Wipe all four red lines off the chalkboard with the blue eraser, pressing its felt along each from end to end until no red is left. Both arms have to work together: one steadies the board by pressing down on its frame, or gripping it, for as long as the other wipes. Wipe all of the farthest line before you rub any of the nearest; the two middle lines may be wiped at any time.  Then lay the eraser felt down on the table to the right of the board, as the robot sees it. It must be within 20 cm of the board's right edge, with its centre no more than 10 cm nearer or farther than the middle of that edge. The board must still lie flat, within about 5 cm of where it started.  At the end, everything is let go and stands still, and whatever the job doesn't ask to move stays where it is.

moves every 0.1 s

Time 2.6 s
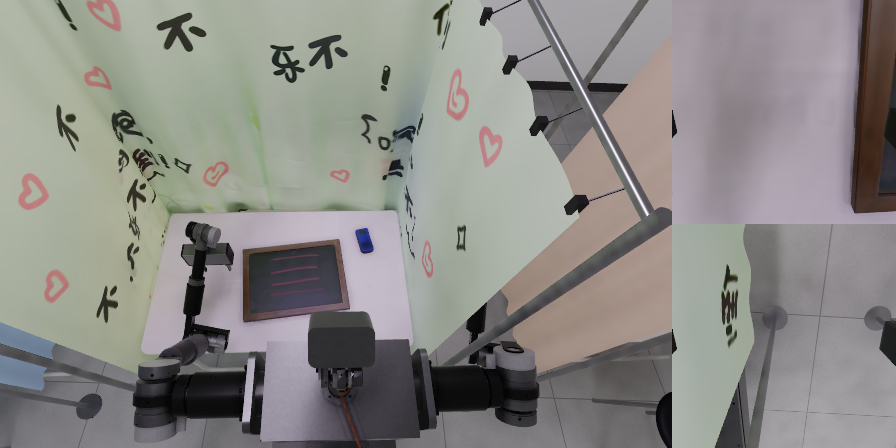C559 R606827375498600499600502502082e620812311 L397822391500600500600500504082e391805324

R502505498500499499500e502501495
R507520492499496498500e508505482
R515540482497492495500e517508464
R522558468496487493500e525509446
R527571453494483492500e531506431
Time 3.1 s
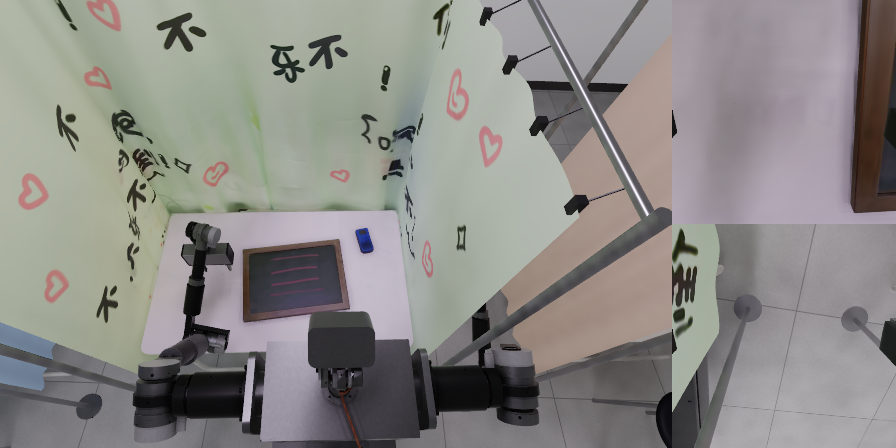C559 R614846366507600496598494518082e628814294 L397822391500600500600500504082e391805324

R531580436491480491500e535499421
R534583419489476492500e539489414
R534580402487473494500e541477410
R533573387486472496500e541465413
R530562377485472499500e540455419
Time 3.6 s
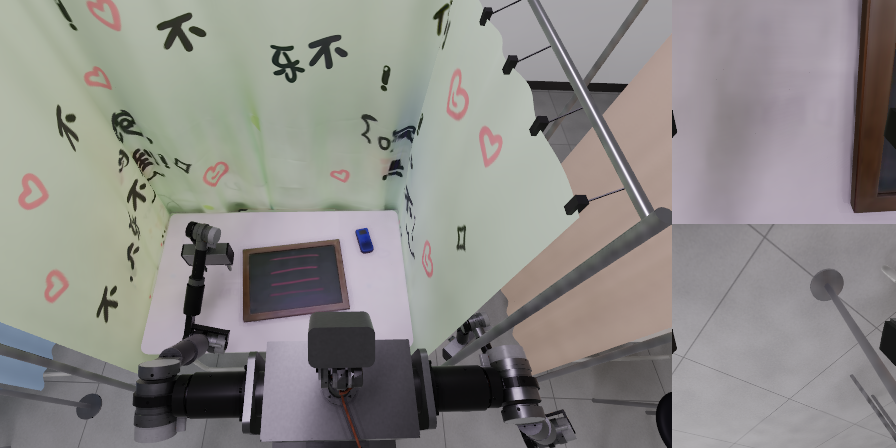C559 R632887319524596484576492564082e649804251 L397822391500600500600500504082e391805324

R527548372483473501500e538448431
R523534375484475503500e534445443
R520520385486478505500e529446455
R515509401487482505500e524453467
R511502425490488504500e517464479
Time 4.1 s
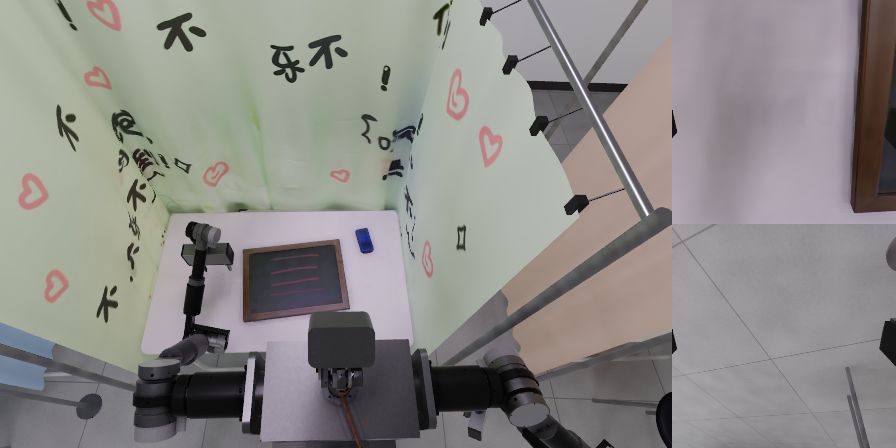C559 R644901261527592470543516589082e664779226 L397822391500600500600500504082e391805324

R505500457495494503500e510478489
R501499484e504491496
R499500498
R498500501
R498500502
R498501502
R498501501
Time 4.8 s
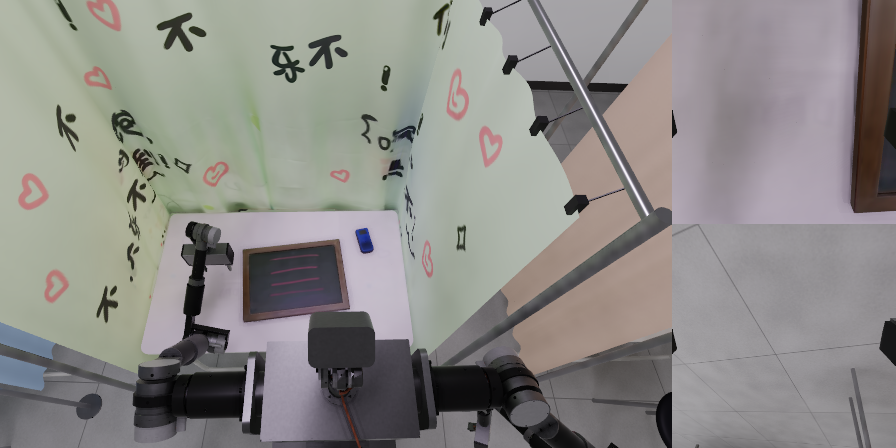C559 R645900254527591469539519590082e666775223 L397822391500600500600500504082e391805324

hold
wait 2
R478503503502500504500e494505498
R421509512507500516500e479515492
R347506525513502530500e458528485
R392500518508502520500e469520490
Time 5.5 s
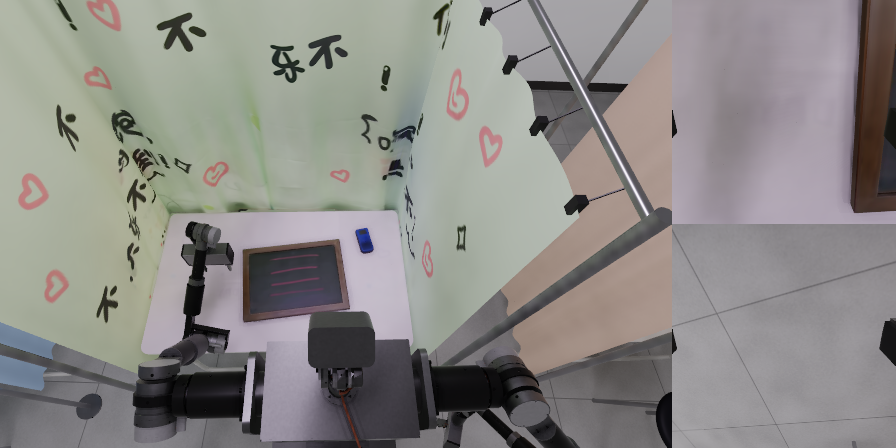C559 R607903259502598479536519591082e656781220 L397822391500600500600500504082e391805324

R366481529512503526500e459522489
R399484525510502520500e470515491
R355453537514505529500e453521490
R396463532511504521500e465514493
R364425545515506530500e449517492
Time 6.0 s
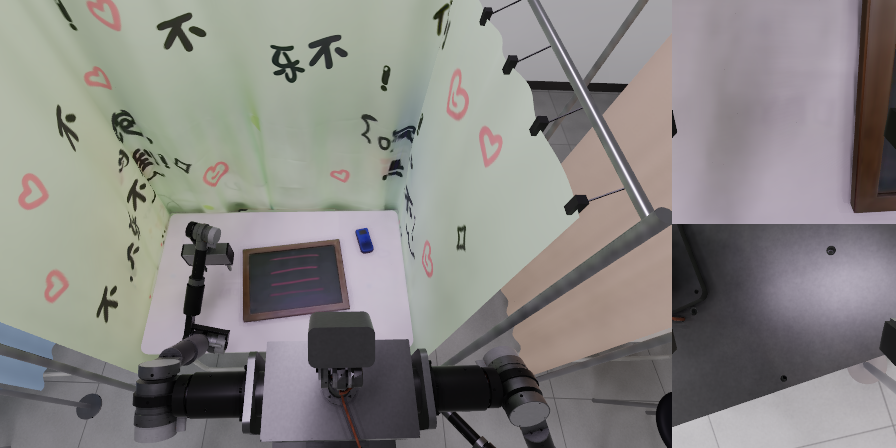C559 R543885276457590502535514593082e637790215 L397822391500600500600500504082e391805324

R407445537512506521500e464511495
R390408546514508528500e452512495
R427434535511506519500e466508497
R423408542512508523500e458508498
R423390550514510527500e452507499
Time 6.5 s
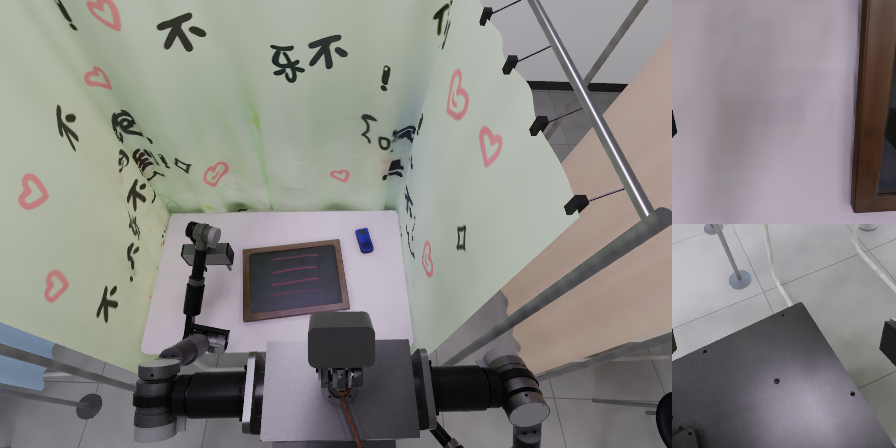C559 R495841298425560529543510590082e616795213 L397822391500600500600500504082e391805324

R444408538511508521500e462504500
R481465514504503508500e485501500
R497493502
hold
hold
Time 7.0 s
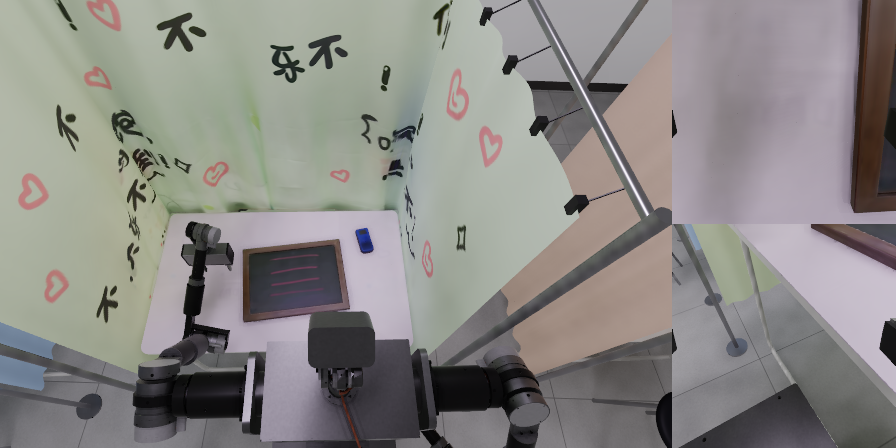C559 R486825305420547536546510589082e605797214 L397822391500600500600500504082e391805324

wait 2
R503509520501503497500e489506507
R510528570502510492500e464521527
R519538621502517490500e440533552
R525532641501521491500e429532568
R522519624499519493500e434521567
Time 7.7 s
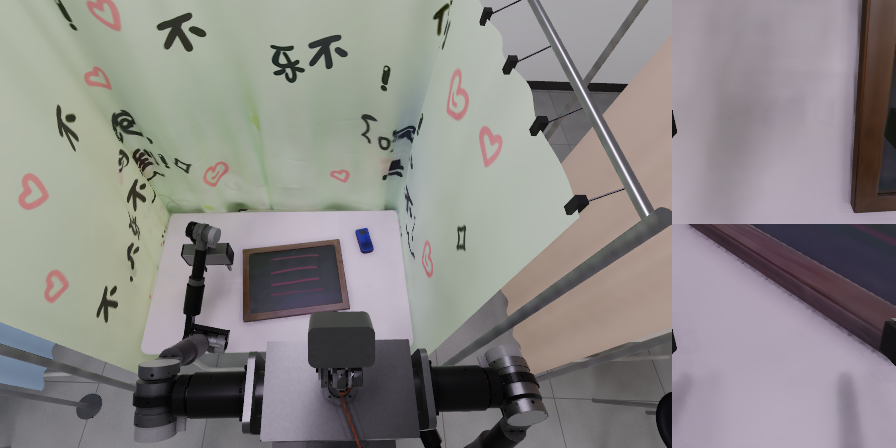C559 R494841353439558554567500575082e585807232 L397822391500600500600500504082e391805324

R513506579498512497500e456509547
R503499531499505500500e482502519
R500498506
hold
hold
hold
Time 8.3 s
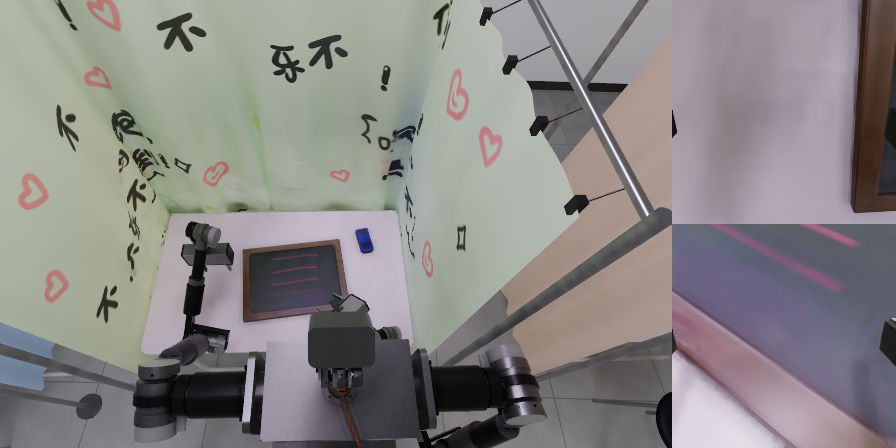C559 R496841367444559558572500569082e575810242 L397822391500600500600500504082e391805324

R500500499500500500460
R500501498500500500460
R500501499500500500460e513506505
R500501499500500500460e516507507
R501501499501500500473
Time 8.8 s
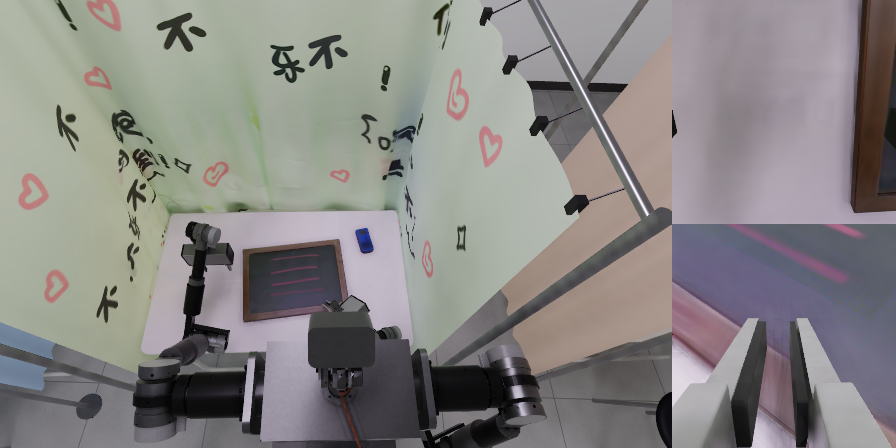C559 R496842366444559558572500569004e579811244 L397822391500600500600500504082e391805324

R501501498500500500491
R501502498
R500502499e511505505
R500502498e513505505
hold
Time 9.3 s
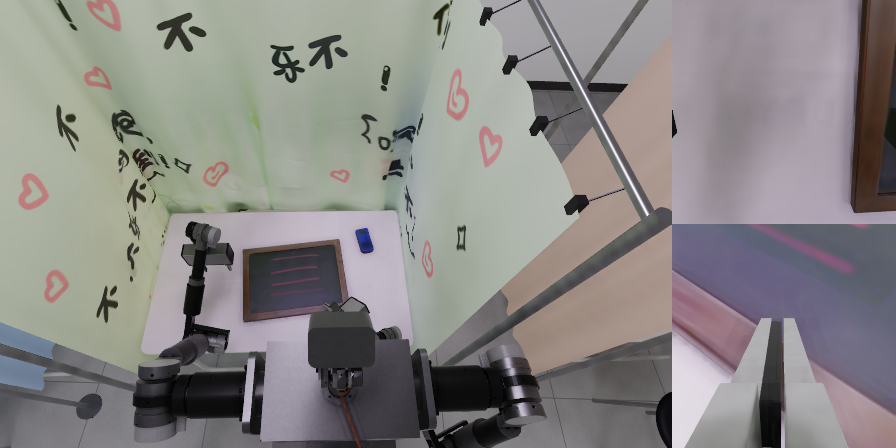C559 R496844365444560558572500569000e582813245 L397822391500600500600500504082e391805324

R500502499
R500503500
R500502500
R500502500e509504505
R500502500e510504505
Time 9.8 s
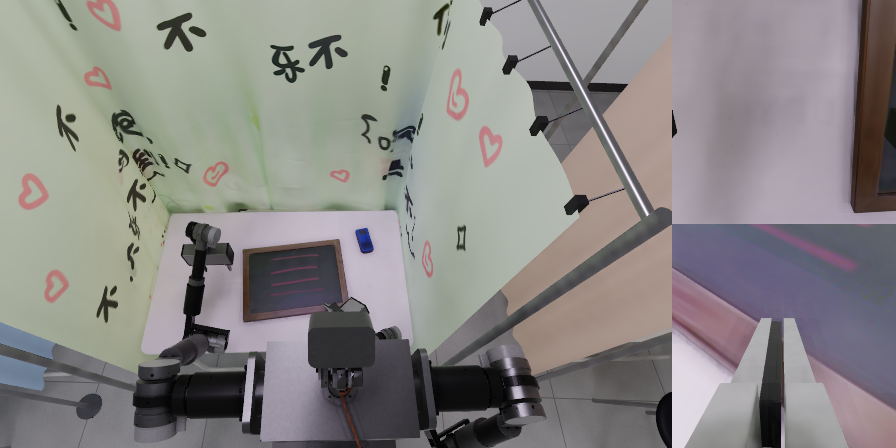C559 R496844365444560558572500569000e584813245 L397822391500600500600500504082e391805324

R500502500
R500502500
R500502500
R500503500
R500503500
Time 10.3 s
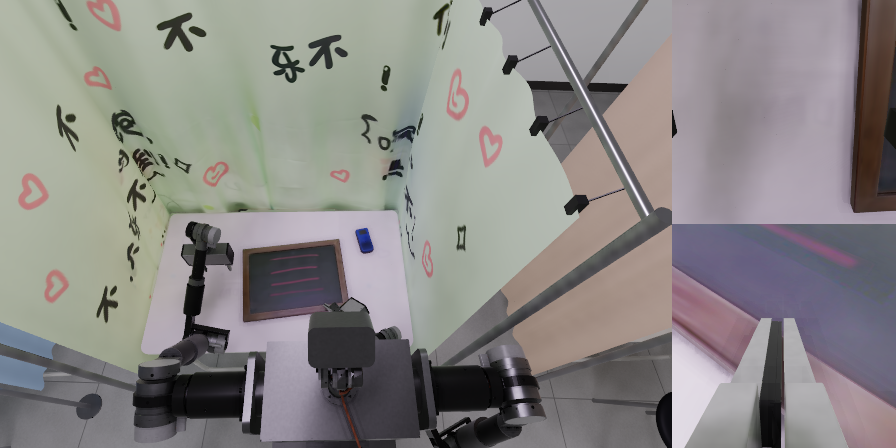C559 R496845365444559558572500569000e585814246 L397822391500600500600500504082e391805324

R500502500e507503504
R500500500
hold
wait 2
R500501500
R501502499
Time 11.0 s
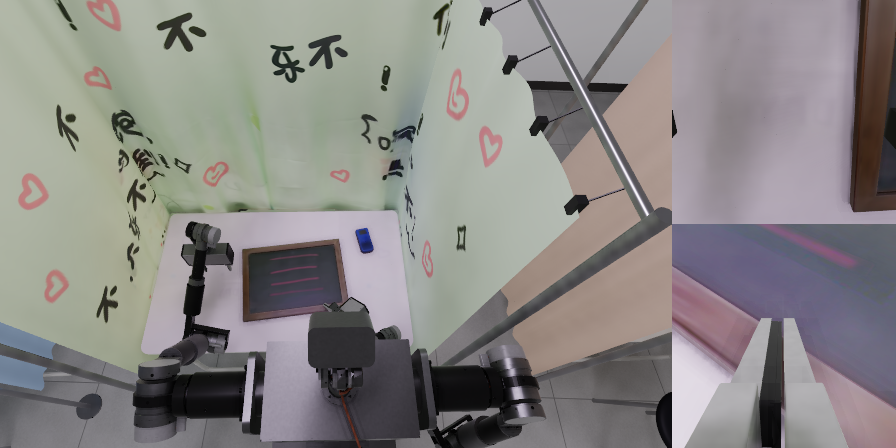C559 R496845365444559558572500569000e586814247 L397822391500600500600500504082e391805324

R501502499
R501502499
R501502499
hold
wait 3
L503501503e501500501
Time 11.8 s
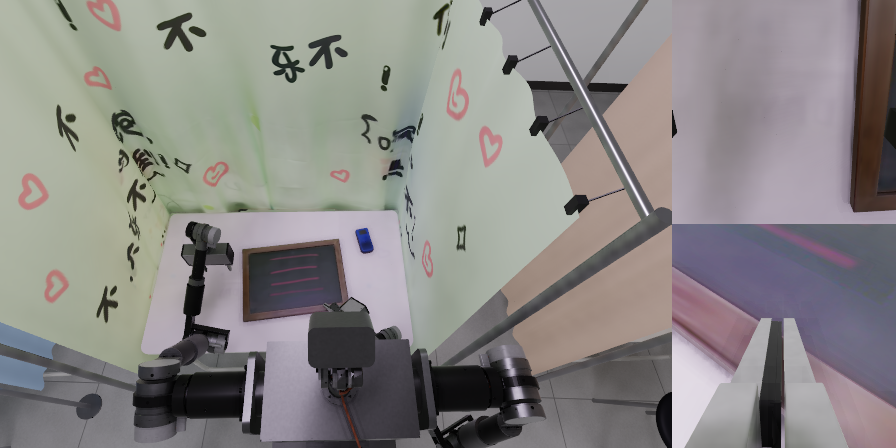C559 R496845365444558559572500569000e587815247 L397822391500600500600500504082e391805325

L512503510502503499500e503499502
L524507520504507498500e506499504
L537510528505509497500e509498507
L549512535507511496500e512497509
L561513539509514496500e515496510
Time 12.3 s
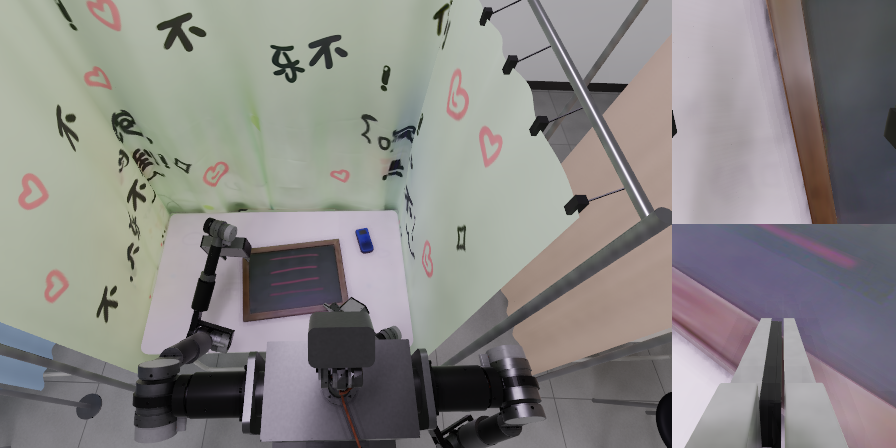C559 R496845365444558559572500569000e587815247 L411826404505599509600496492082e394804327

L572513539509515495500e517495512
L582513538510516494500e519493513
L589513536511518494500e521493513
L595512530511518494500e522492514
L599509524512518493500e523491514
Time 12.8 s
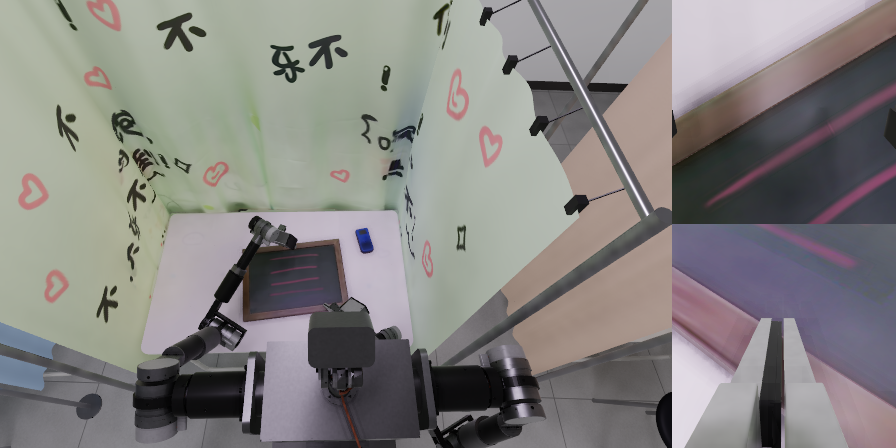C559 R496845365444558559572500569000e587815247 L456833425521595525591490461082e405801334

L600508518512518493500e523490513
L598507510512518493500e523489512
L595505504512517494500e523489511
L589504499511516494500e523489511
L581501495511515494500e521489509
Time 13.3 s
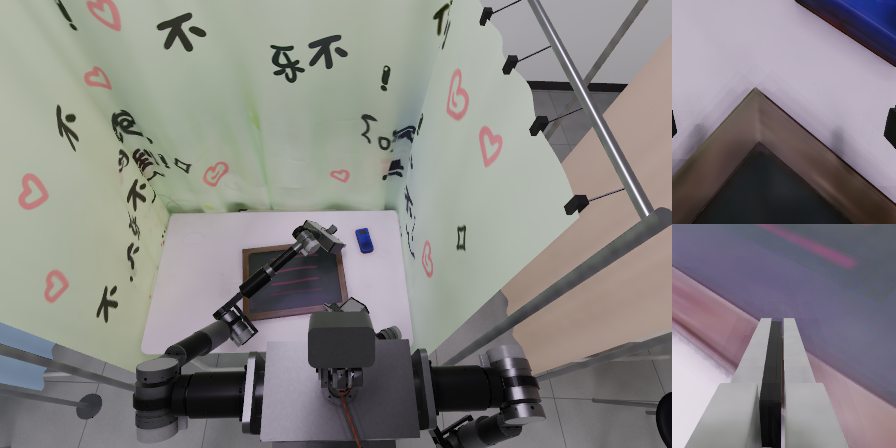C559 R496845365444558559572500569000e587815247 L507837432543583536572492432082e417795340

L571501492510513494500e519490508
L562501490509511495500e517491507
L551500490508510496500e515491505
L540499491507508497500e513493504
L528500493505505498500e509495503
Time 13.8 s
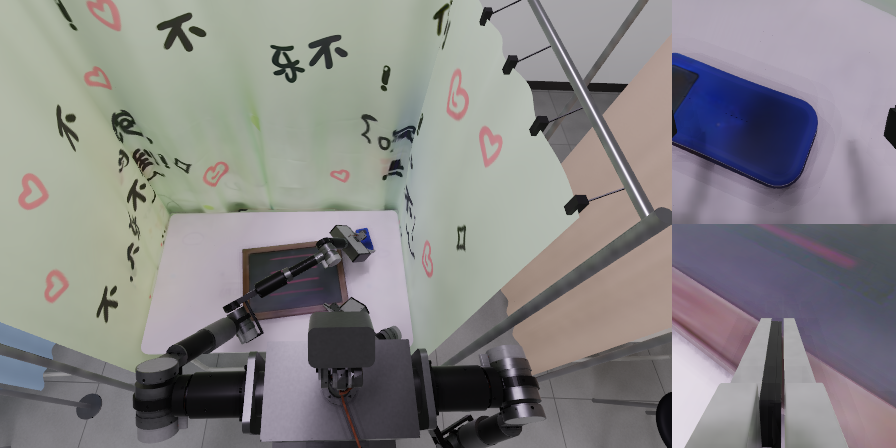C559 R496845365444558559572500569000e587815247 L539837428558572539556499417082e425791344

L516500496502503499500e506496502
L505500499e502498501
hold
hold
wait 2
L506502501501500499460
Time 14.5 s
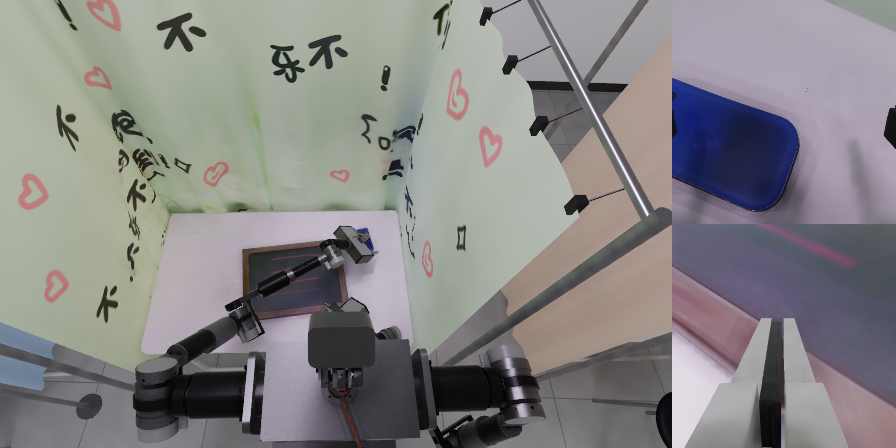C559 R496845365444558559572500569000e587815247 L543837427559571539555500416069e427790344

L511504503502500498460
L513505502501500498460
L513506502501500498460
L509504502501500498473e511502494
L509504502501500499490e511502494
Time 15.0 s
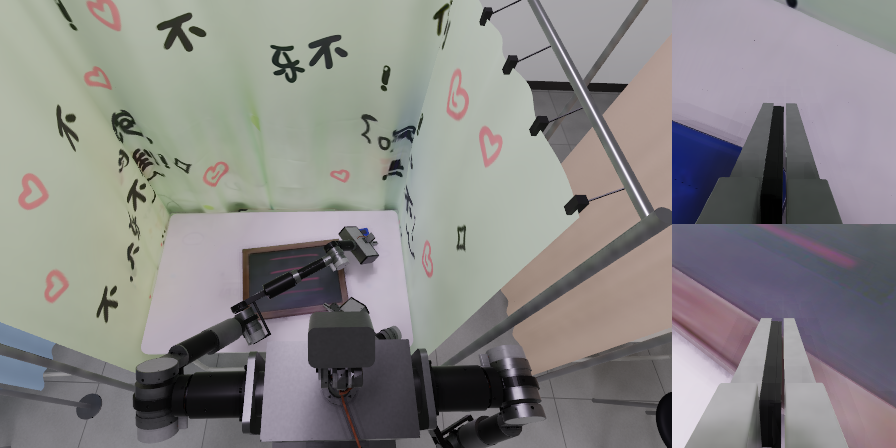C559 R496845365444558559572500569000e587815247 L548839429562567540555500416000e432790343

L512504502501500498500
L513505502501500498500
L513505503501500498500
L510503502
L503506500
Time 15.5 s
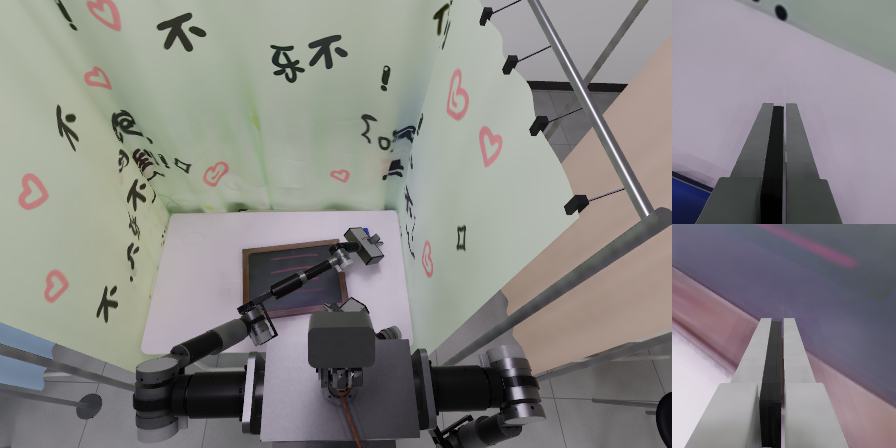C559 R496845365444558559572500569000e587815247 L554841430564565542555500416000e437789342

L500508500
L500511500
L500514500
L500515500
L500510500
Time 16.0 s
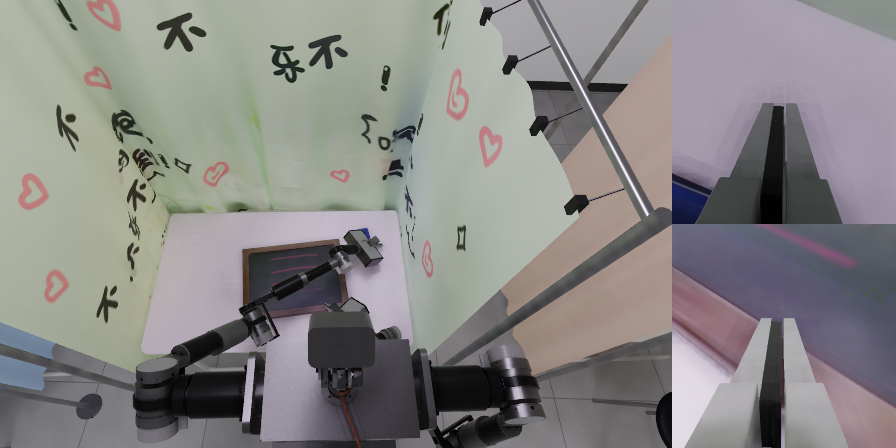C559 R496845365444558559572500569000e587815247 L554847431564565542555500416000e438789341

L495504498500498500500
L488500496499495501500
L487500494498494501500
L487501495499494502500
L487500495499494502500
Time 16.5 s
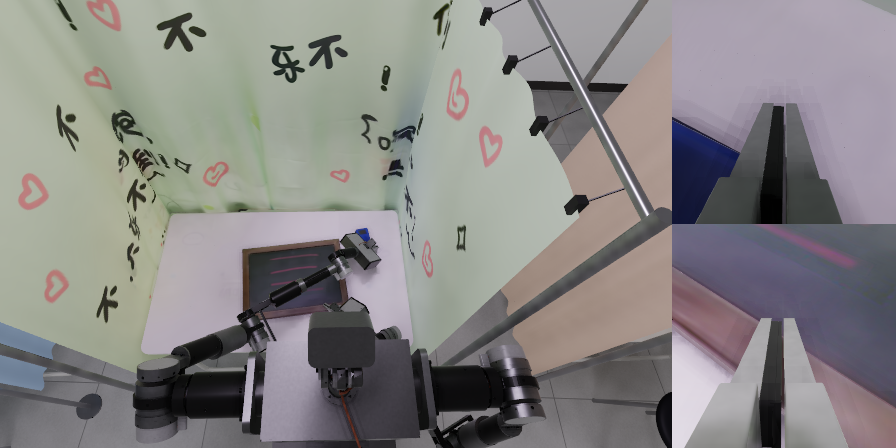C559 R496845365444558559572500569000e587815247 L549847428558567546562500421000e436794336

L490500495499495501500
L489500496498492501500
L487500496497489502500
L492499497498493502500
L492499497498493502500e499501499
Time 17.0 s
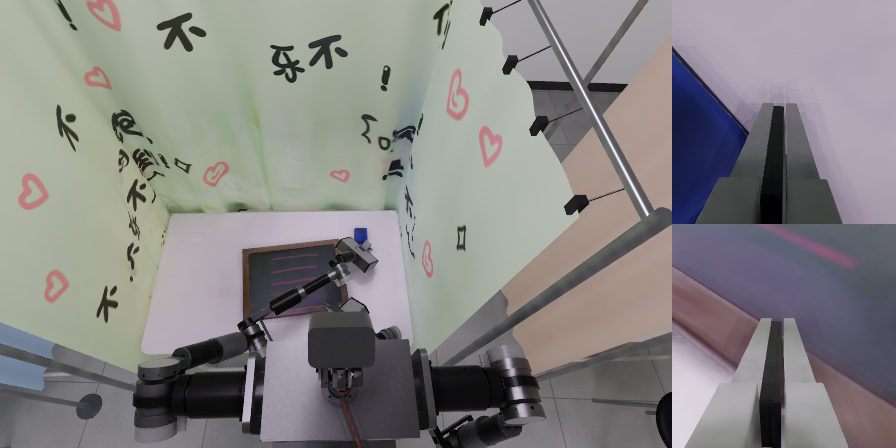C559 R496845365444558559572500569000e587815247 L542848426548571551573500432000e436798331

L488499497498489502500e500502497
L492499497499493501500
L492500498498493501500
L487499500497489502500
L492499499498492501500
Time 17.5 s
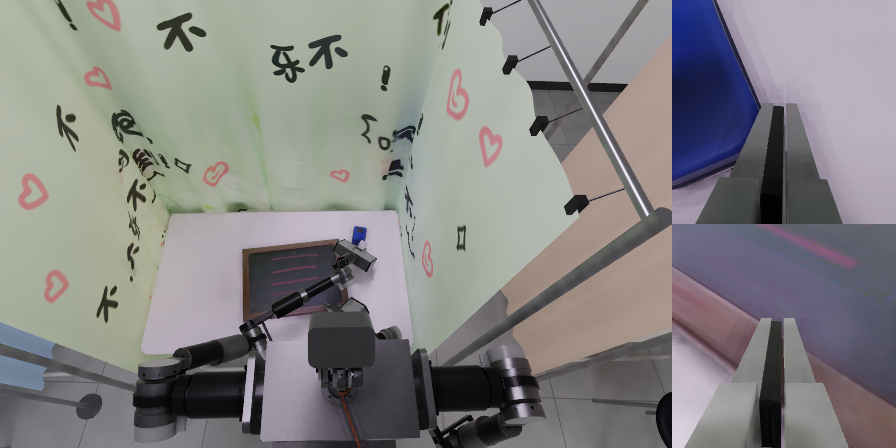C559 R496845365444558559572500569000e587815247 L536847426537574556584500445000e438799330

L492499499498493501500e501497503
L487499499497490502500e502496505
L491498500498493502500
L498490500
L500482500
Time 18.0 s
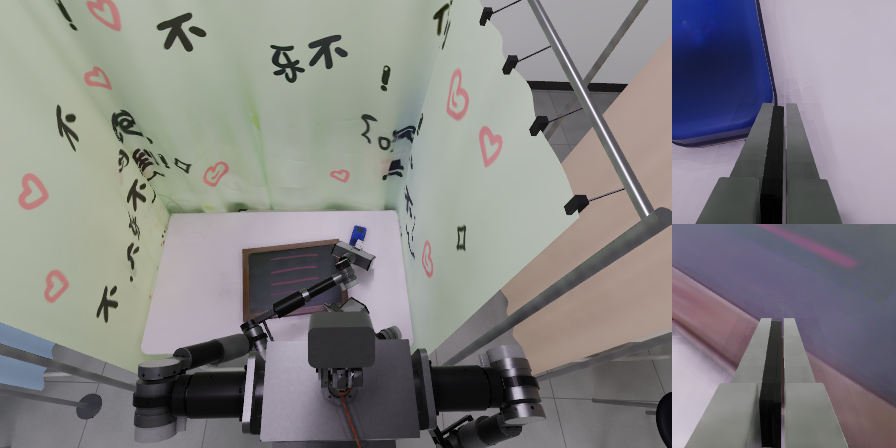C559 R496845365444558559572500569000e587815247 L532845425529577557589500455000e438798330

L493480505500499500540
L485483509500499500540e486497511
L482484510500499500540e483497513
L479485511501499500540
L489491507501499500526
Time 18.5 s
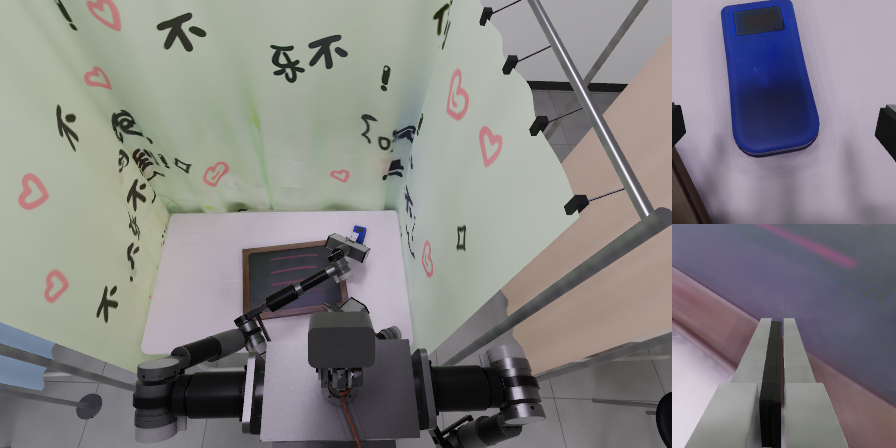C559 R496845365444558559572500569000e587815247 L526836429528577558590500456077e434797334

L497498502500499500507
hold
hold
hold
L502503505501500499500
L504507509502500499500
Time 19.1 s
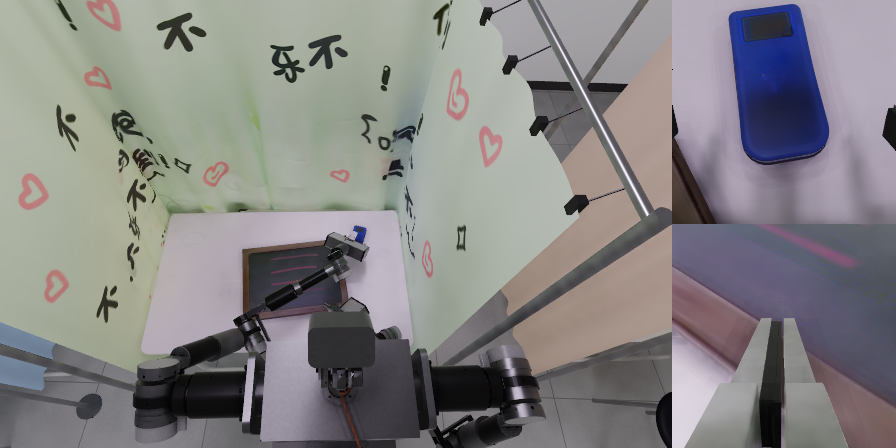C559 R496845365444558559572500569000e587815247 L526837431529576558590500456081e433796335

L504508511502500499500
L505507511502500499500
L503505507
L504504507502500499500
L505506510503500499500
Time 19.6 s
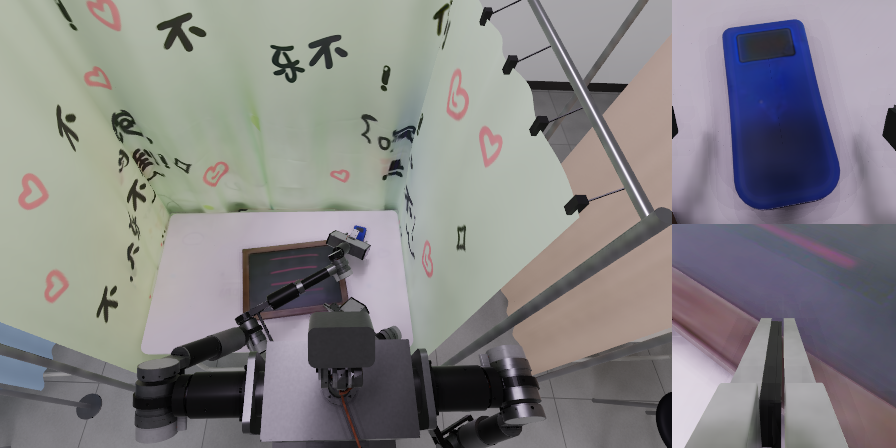C559 R496845365444558559572500569000e587815247 L528840436530573561590500456081e435795336

L504508511502499499500
L505507511502499499500e501494506
L503504507e499496506
L502506505
L503510506
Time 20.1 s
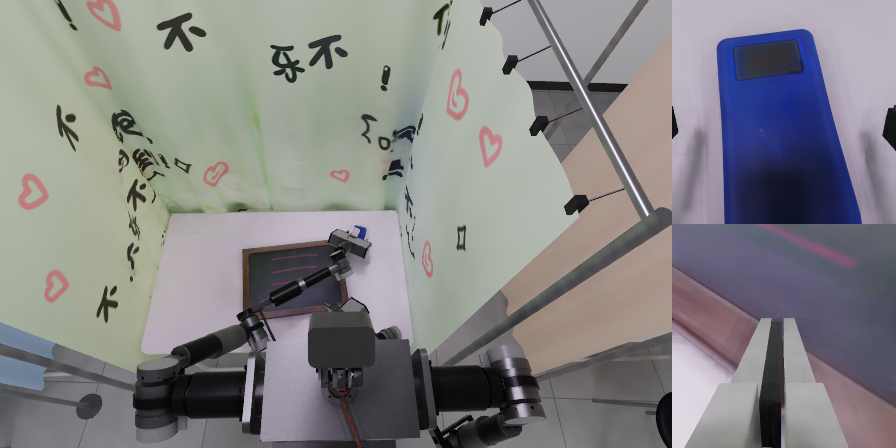C559 R496845365444558559572500569000e587815247 L530844440530571563590500457081e436793338

L504512507
L503509506
L501504503500500500460
L500501501500500500460
L500500500500500499478
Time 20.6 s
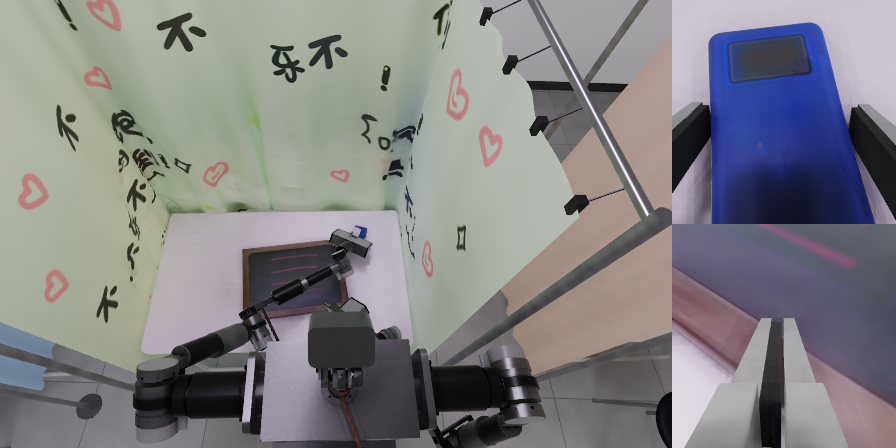C559 R496845365444558559572500569000e587815247 L531847442530571563590500457053e438791338

L500500500500500499482
L500500500500500500482
L500500500500500500482
L499485497
L497470495
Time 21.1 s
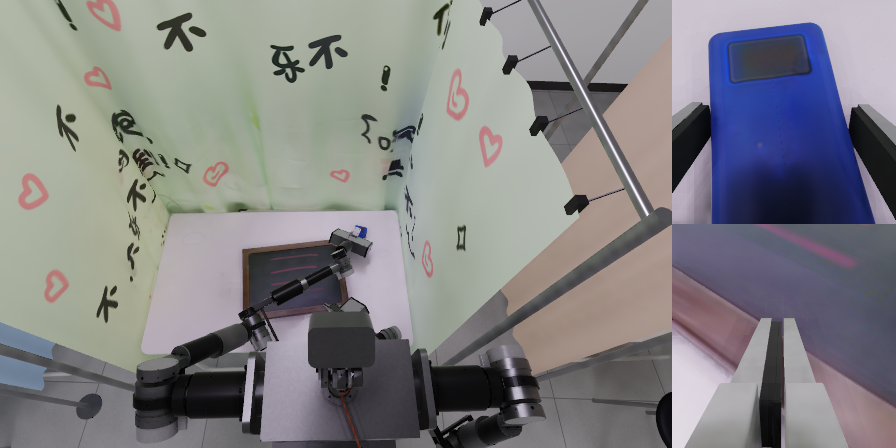C559 R496845365444558559572500569000e587815247 L531842441531571563590499457053e436792339

L495479494501509500490
L492495494501517500490
L487500495500518500490
L487500495500518500490
L488499496500518500490
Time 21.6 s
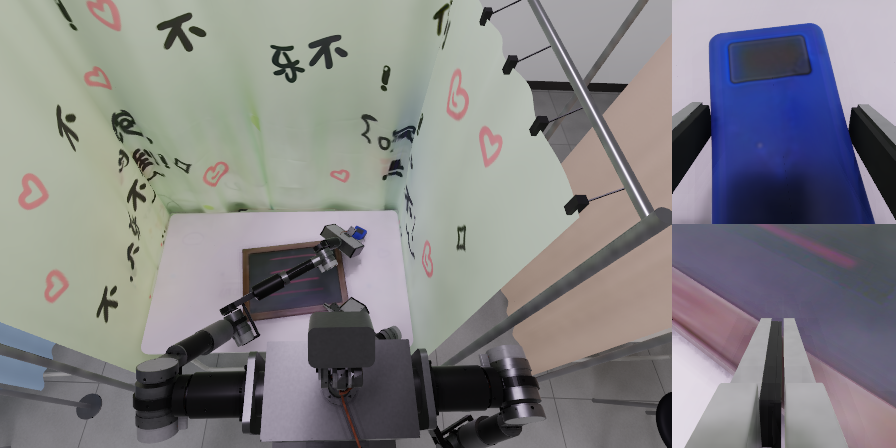C559 R496845365444558559572500569000e587815247 L527839437549571551573499432053e421792343

L487500495500519501490e474497508
L487498496501519500490e478497506
L489499495500518499490
L487500495500518500490
L487498496501518500490
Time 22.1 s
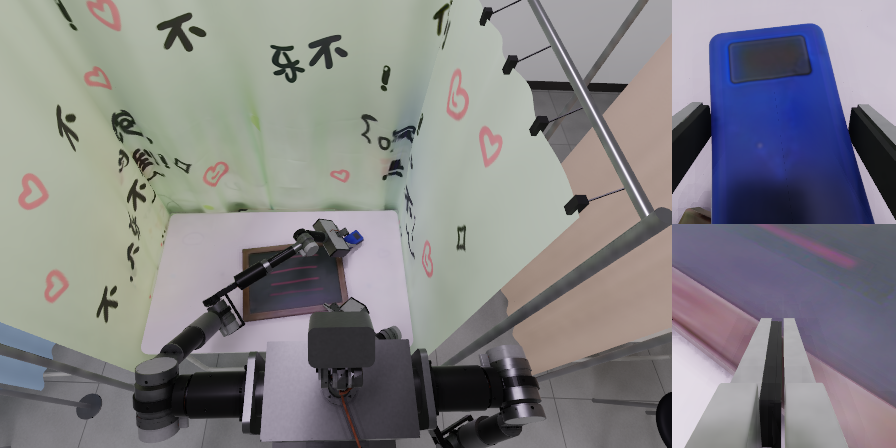C559 R496845365444558559572500569000e587815247 L522839433564571530543499410053e409788349

L487498497501518500490e494491507
L488499496500518500490e501492506
L490498495499517499490
L490497495500518500490
L489498496500518500490
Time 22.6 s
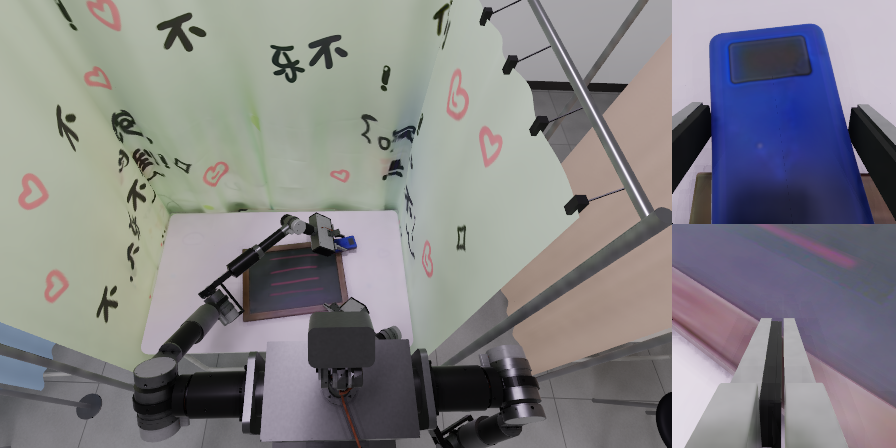C559 R496845365444558559572500569000e587815247 L515840429570571509513500401053e407782353

L490497496500518500490
L491497496500518500490
L492497497500517499490
L495497499500510499490
L485486492500510500490
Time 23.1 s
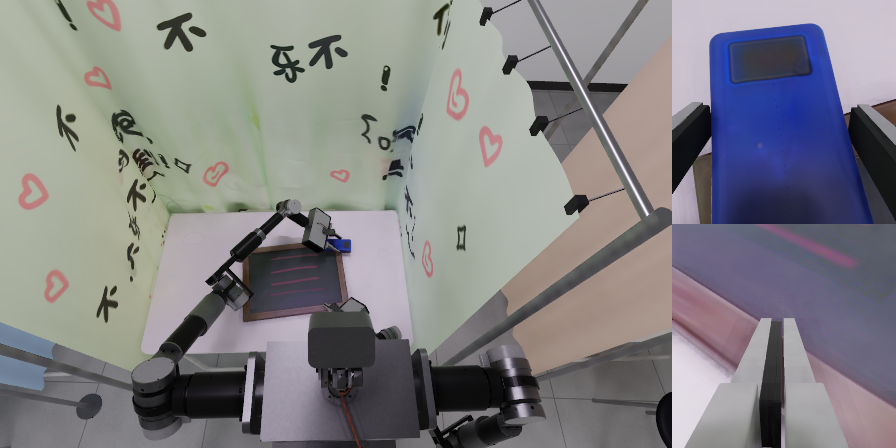C559 R496845365444558559572500569000e587815247 L510838425569571485480499402053e414770360

L471477483500517500490
L480485492501510500490
L495495501
hold
hold
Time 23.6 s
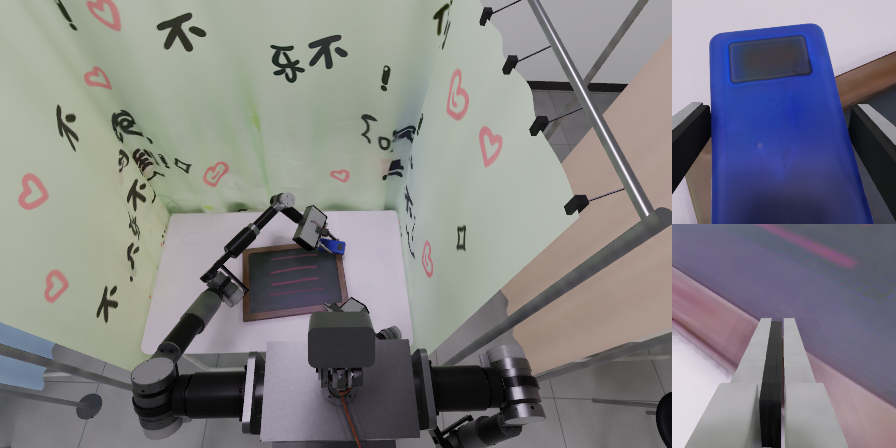C559 R496845365444558559572500569000e587815247 L504833423567571478469500405053e411768362

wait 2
L497501499500502500490e503501499
L487504497502506500490e506506496
L477507493502510500490e509512492
L470512486501513500490e514515489
L470514480499513499490e514516488
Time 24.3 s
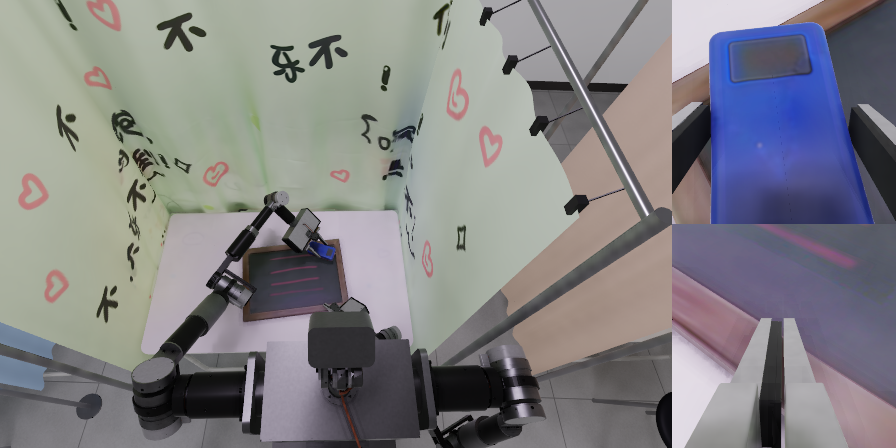C559 R496845365444558559572500569000e587815247 L492838418561573469452502412053e415772359

L475514478497510498490e512514488
L485509483497506498490e508510492
L495503493e503505496
hold
hold
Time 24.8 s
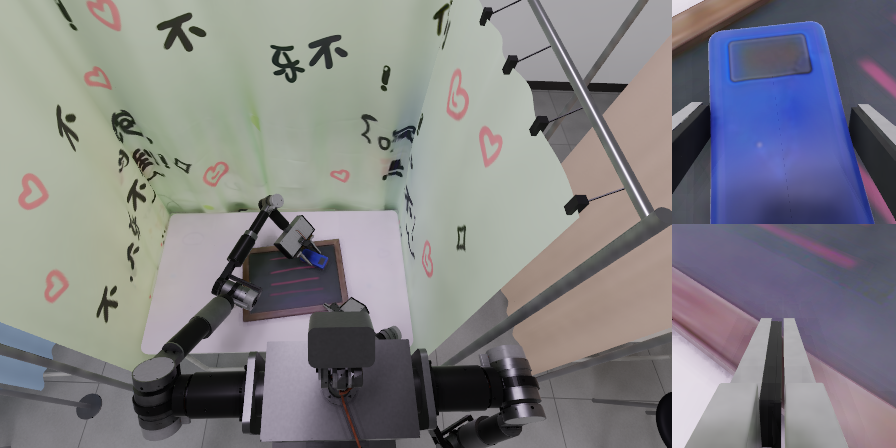C559 R496845365444558559572500569000e587815247 L486841412559571462446500416053e418776356

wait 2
L500504500
L501509500
L495507498
L489503497
L487502497
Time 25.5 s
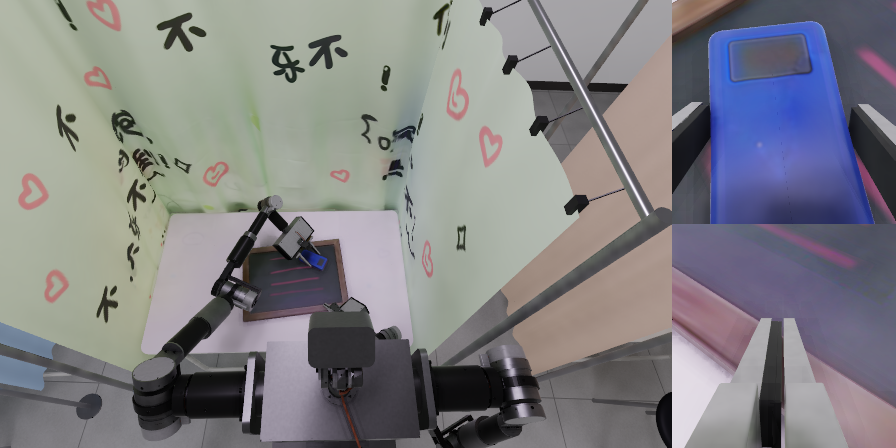C559 R496845365444558559572500569000e587815247 L484843411560571462445501416053e417777355

L492503498
L492502498e486504499
L488501498e483505498
L483503498
L486502497
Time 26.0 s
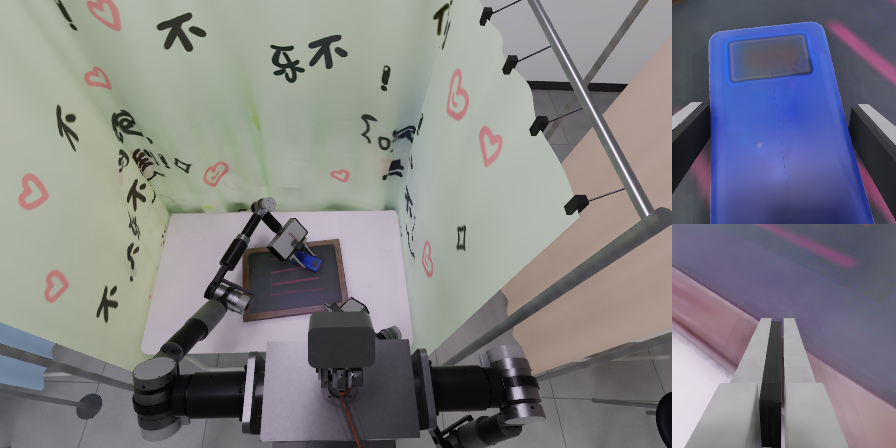C559 R496845365444558559572500569000e587815247 L479844410560571462445501416053e411780354

L486502497
L486502497
L487502497
L487502497
L491502498
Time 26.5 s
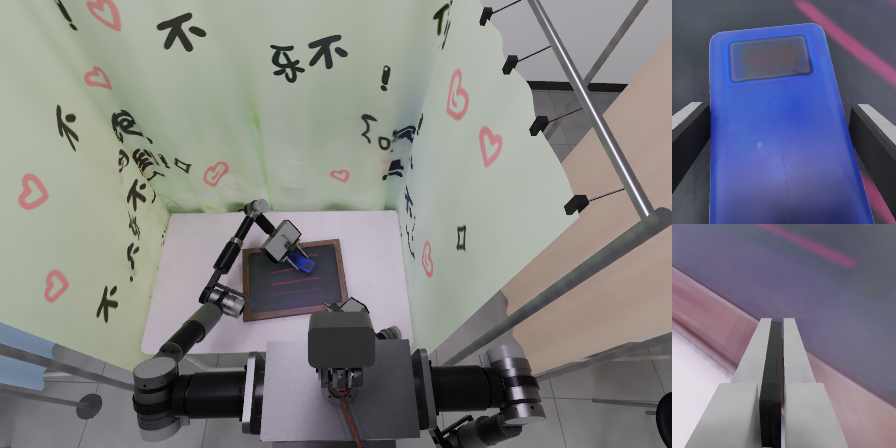C559 R496845365444558559572500569000e587815247 L472844409560570462445501416053e406783351

L490502498
L487501498e487503497
L485501498e486503497
L485501498
L486501498
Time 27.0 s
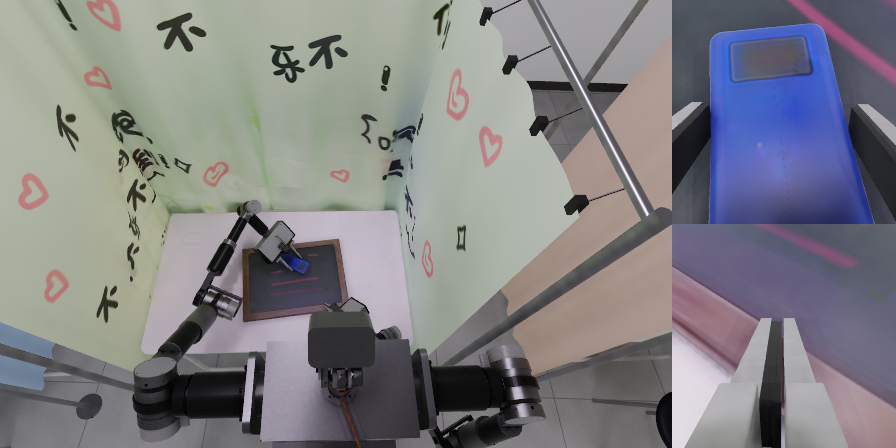C559 R496845365444558559572500569000e587815247 L466844407560570462446501416053e401785350

L485501497
L485501498
L485501498
L489501498
L489501498
